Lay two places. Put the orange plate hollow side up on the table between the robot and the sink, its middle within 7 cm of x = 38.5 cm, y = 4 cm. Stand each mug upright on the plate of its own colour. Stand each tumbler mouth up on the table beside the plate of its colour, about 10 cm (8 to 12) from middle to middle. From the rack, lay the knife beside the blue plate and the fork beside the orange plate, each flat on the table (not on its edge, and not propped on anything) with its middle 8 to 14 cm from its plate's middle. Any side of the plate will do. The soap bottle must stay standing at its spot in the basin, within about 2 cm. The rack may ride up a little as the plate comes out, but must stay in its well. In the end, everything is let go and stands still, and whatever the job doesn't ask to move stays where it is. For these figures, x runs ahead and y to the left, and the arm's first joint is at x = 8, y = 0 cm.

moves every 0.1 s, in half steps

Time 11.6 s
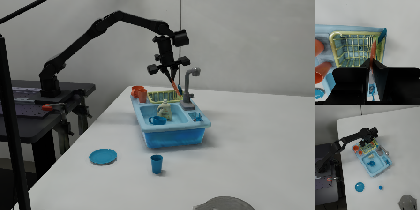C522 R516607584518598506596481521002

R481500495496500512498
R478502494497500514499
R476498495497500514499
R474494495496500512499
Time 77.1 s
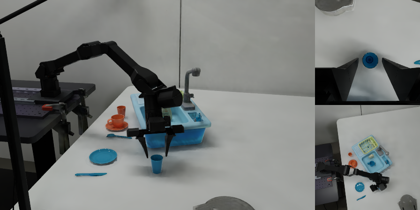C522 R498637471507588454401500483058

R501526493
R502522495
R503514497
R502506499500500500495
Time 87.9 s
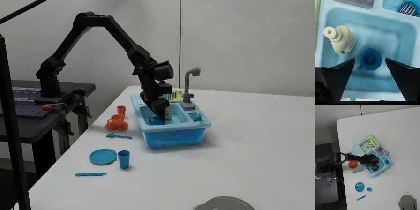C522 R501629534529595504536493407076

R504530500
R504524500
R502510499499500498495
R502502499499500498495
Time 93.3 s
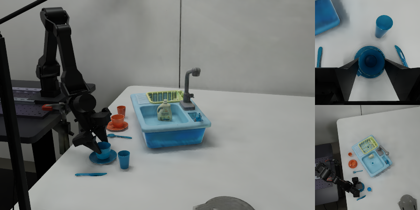C522 R450641491546588488474500403057

R500504500500500500521
R500500500500500500513
hold
hold
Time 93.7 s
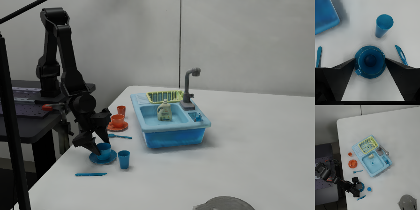C522 R450642491546588488474500403073

hold
hold
R495478504500500500514
R488454507500500500514
R482434514500500500505
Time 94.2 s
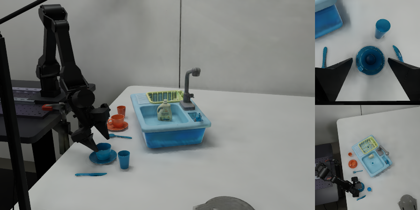C522 R449636492546588488474501403087

R479424517
R477422522
R477422524
R478422526
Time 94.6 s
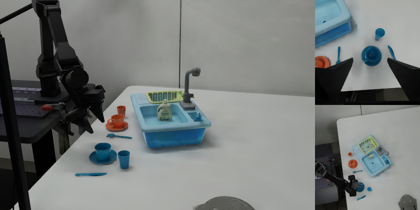C522 R445620496546588488474501403086

R476422527
R487454516
R496486506
hold
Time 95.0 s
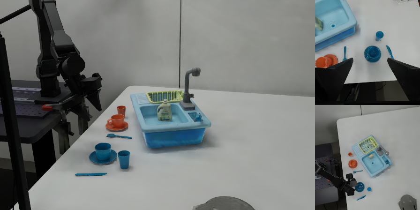C522 R443612499546588488474501403086

hold
hold
hold
hold
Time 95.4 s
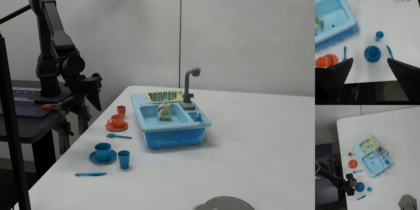C522 R443612499546588488474501403086

hold
hold
hold
hold
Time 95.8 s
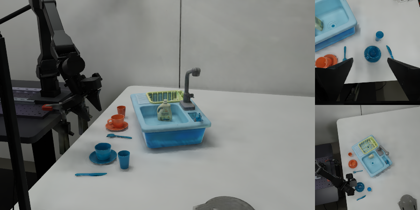C522 R443612499546588488474501403086

hold
hold
hold
hold
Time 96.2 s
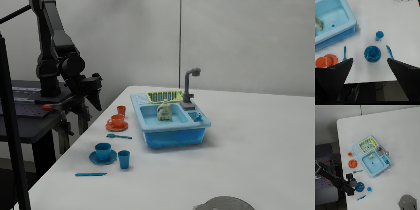C522 R443612499546588488474501403086

done
